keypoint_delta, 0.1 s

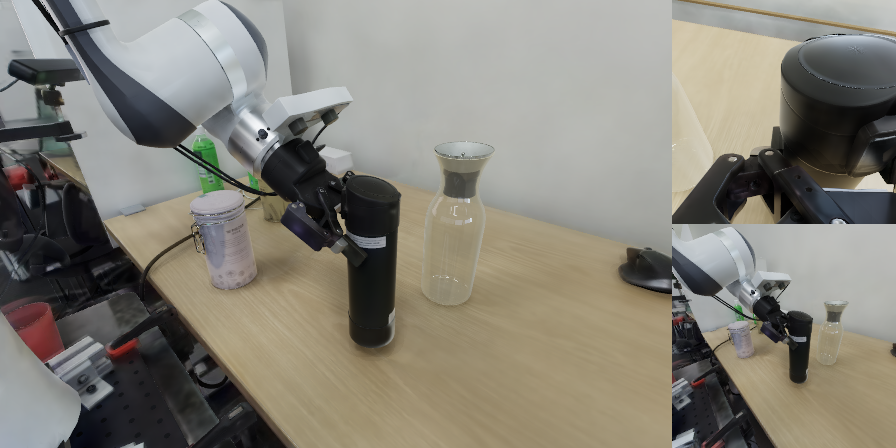R 33 222 372, 69 58 -44, -54 0 -84, 64. Camera 396, -3 46 89, 100 6 0

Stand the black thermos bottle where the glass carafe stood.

R504503513481498467524498534
